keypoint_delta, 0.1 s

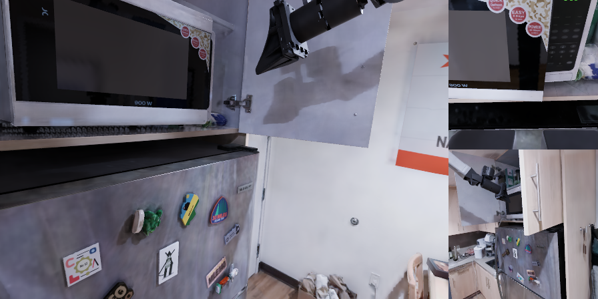R 72 -81 530, -72 32 61, 65 1 76, 0. Camera 69, 1 17 99, 100 -6 0

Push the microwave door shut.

R484538525494481501493481501
